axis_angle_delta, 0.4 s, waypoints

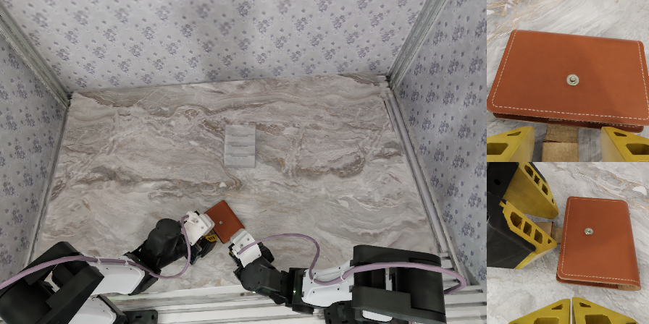R 168 2 50, 67 54 -51, 63 -78 0, 0. L 223 79 21, 49 -63 -60, -78 -62 1, 38. Camera -40 -20 913, 47 -1 -88, -6 -100 -2

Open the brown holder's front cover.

right position: 0.0 -0.3 -0.4; rotation: -0.78 0.60 -0.17 0.5
left position: -0.3 0.6 -0.7; rotation: 0.38 -0.03 0.92 1.0; gripper: 3.7
